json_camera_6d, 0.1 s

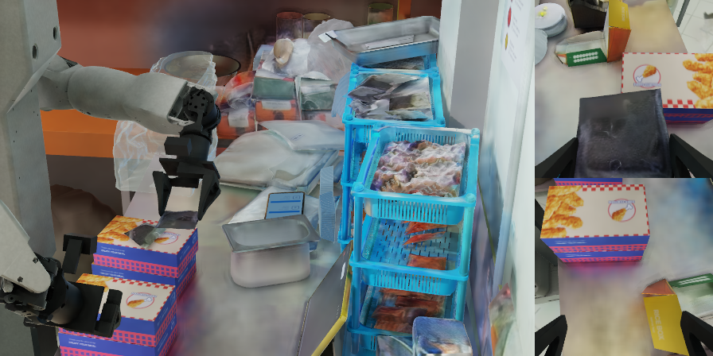R -268 208 1252, 18 35 92, 97 11 -23, 90. L -156 61 1514, -15 90 -41, -98 -7 19, 69. Camera 938, 0 -90 -44
{"right": {"position": [-0.268, 0.208, 1.252], "rotation": [0.179, -0.930, 0.322, 0.968, 0.108, -0.226], "gripper": 0.090}, "left": {"position": [-0.156, 0.061, 1.514], "rotation": [-0.144, -0.428, -0.892, -0.978, -0.074, 0.194], "gripper": 0.069}}

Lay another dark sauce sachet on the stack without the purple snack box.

{"right": {"position": [-0.268, 0.206, 1.253], "rotation": [0.177, -0.928, 0.328, 0.969, 0.106, -0.225], "gripper": 0.090}, "left": {"position": [-0.179, 0.082, 1.499], "rotation": [-0.184, -0.434, -0.882, -0.959, -0.117, 0.258], "gripper": 0.064}}
